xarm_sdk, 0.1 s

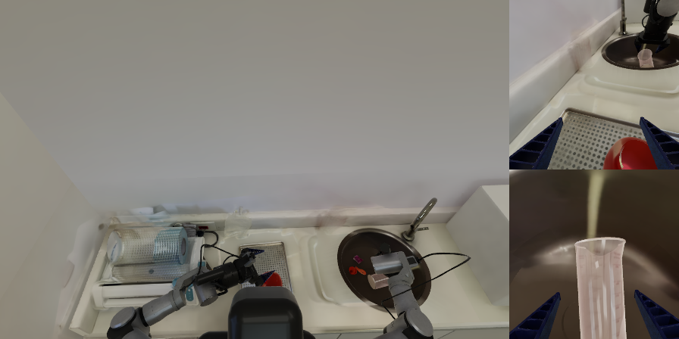R 409 -629 -51, 23 -47 -85, -97 -21 -15, 84. L 397 -48 146, 43 -86 -27, -90 -41 -12, 89. Camera -86 -21 1191, 69 1 -72, -2 -100 -3
right.set_servo_cartesian([408.8, -628.8, -50.8, -170.2, -30.1, -82.6])
right.set_gripper_position(688)
left.set_servo_cartesian([397.2, -48.2, 145.7, -155.9, -72.7, -88.8])
left.set_gripper_position(730)

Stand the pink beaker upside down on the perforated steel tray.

right.set_servo_cartesian([406.3, -631.0, -56.1, -170.9, -30.5, -82.7])
right.set_gripper_position(697)
left.set_servo_cartesian([397.1, -49.4, 148.7, -154.2, -73.7, -89.9])
left.set_gripper_position(723)
